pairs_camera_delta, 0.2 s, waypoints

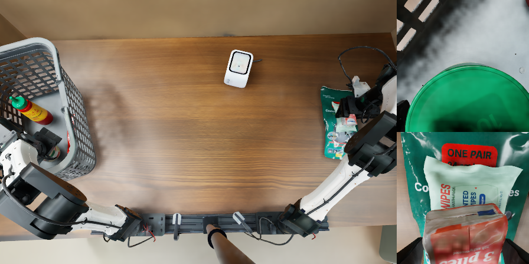R 544 -61 903, -1 32 95, 100 3 0, 71. L -531 67 854, -33 11 94, 51 -81 28, 92. Camera 912, 0 -31 -95

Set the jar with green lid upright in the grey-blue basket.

R: position x=+0 y=-5 z=-14 rotation rx=+0.1 ry=+0.0 rz=-0.1 grip=+1 | L: position x=+5 y=-7 z=-24 rotation rx=+0.3 ry=+0.3 rz=+0.1 grip=+1
